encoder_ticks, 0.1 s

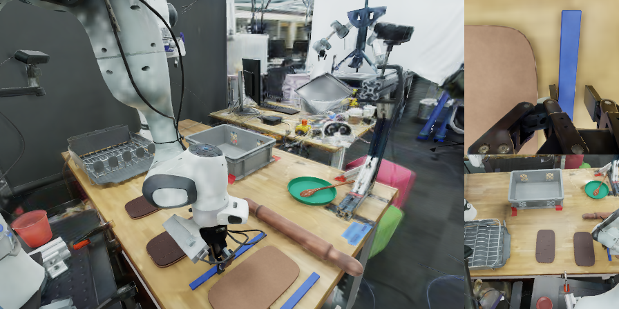R joints -14 34 -2 -142 15 176 -36, 414 -138 15, -1 0 -100, -8 100 0, 35. Camera 219 -526 546, 51 75 -43, 81 -58 -5
1892,2435,2030,430,2220,4050,1643,35

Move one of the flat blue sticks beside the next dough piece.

1893,2438,2030,433,2225,4050,1639,0
